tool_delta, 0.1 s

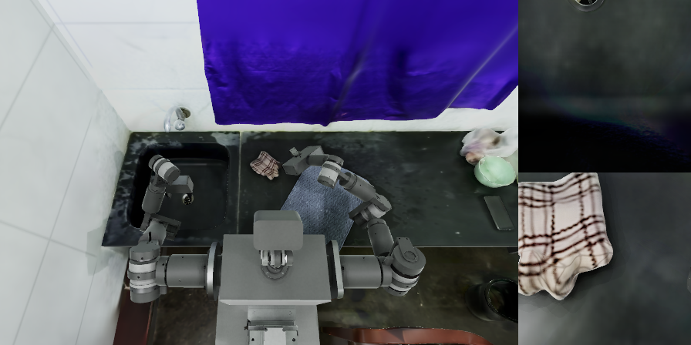R 120 1098 627, -48 75 45, 75 9 65, 86. L -368 1192 492, 3 100 -2, 100 -3 -1, 86. Camera 1208, -1 89 46, 100 1 0

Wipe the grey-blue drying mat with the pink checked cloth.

R531481517499510486500 L500500500500500500500
